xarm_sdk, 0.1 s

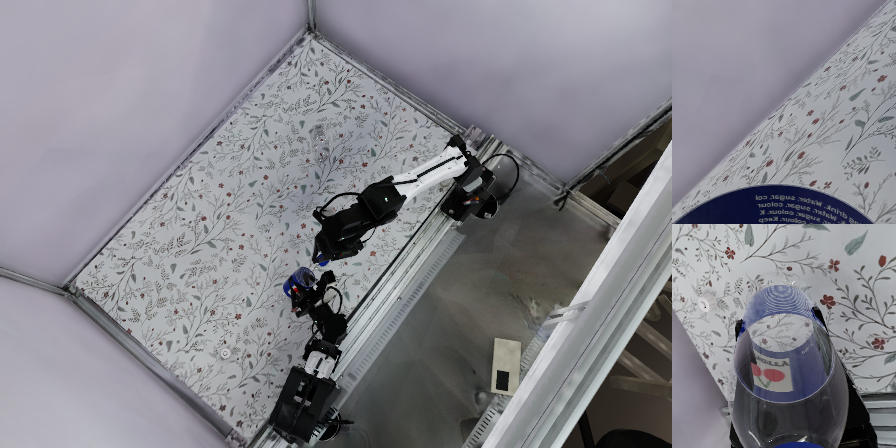R 176 81 255, 20 58 -79, -44 -67 -60, 54. L 209 151 154, 94 -34 -5, -29 -72 -63, 50. Camera -31 298 1497, 18 -23 -95, -79 -62 0
right.set_servo_cartesian([175.7, 81.4, 255.3, -143.2, 7.1, -28.2])
right.set_gripper_position(463)
left.set_servo_cartesian([209.3, 151.1, 153.7, -94.5, -50.8, -106.1])
left.set_gripper_position(428)

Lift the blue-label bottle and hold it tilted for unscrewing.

right.set_servo_cartesian([175.3, 82.9, 246.6, -143.5, 6.6, -28.3])
right.set_gripper_position(459)
left.set_servo_cartesian([209.3, 151.1, 153.9, -94.5, -50.8, -106.2])
left.set_gripper_position(339)
